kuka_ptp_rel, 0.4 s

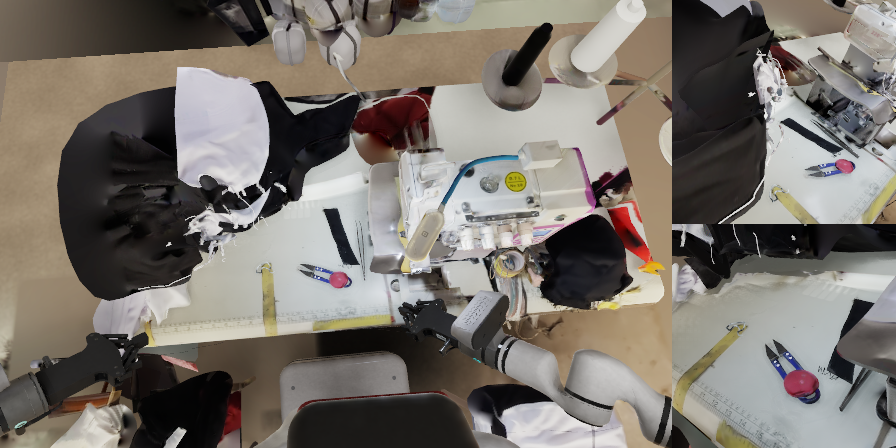R joints -2 65 -151 -122 13 13 40, 206 -124 70, 41 59 -69, 63 -73 -26, 7. L joints 31 -72 66 94 58 90 -116, 188 312 216, 40 -69 -61, -68 -66 30, 0. Camera 179 14 874, 25 -2 -97, -8 -100 0

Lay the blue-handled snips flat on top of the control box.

R: PTP_REL {A1 34.86, A2 9.96, A3 -8.80, A4 -3.29, A5 22.75, A6 22.39, A7 5.50}
R: GRIP(42.7)
